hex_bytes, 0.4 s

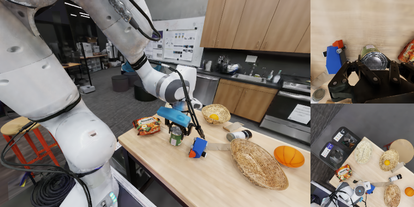R 116 421 450, -2 100 -3, -79 0 62, 68. Camera 473, 1 47 88, 100 -2 0

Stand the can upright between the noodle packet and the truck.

8037FC81080480F813AFD
